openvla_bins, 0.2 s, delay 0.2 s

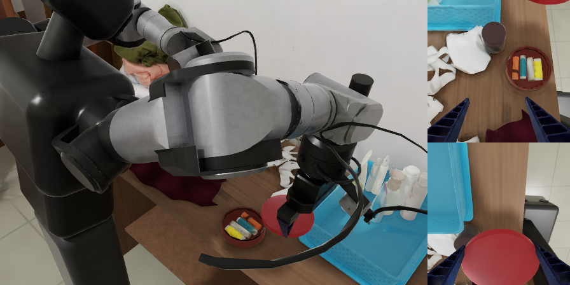R 176 158 805, -2 78 63, -68 45 -58, 95. L 72 56 979, 42 88 21, -68 46 -56, 80. Camera 790, 0 -77 -64

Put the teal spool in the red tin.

107 139 153 124 123 127 197 128 128 128 128 128 128 198
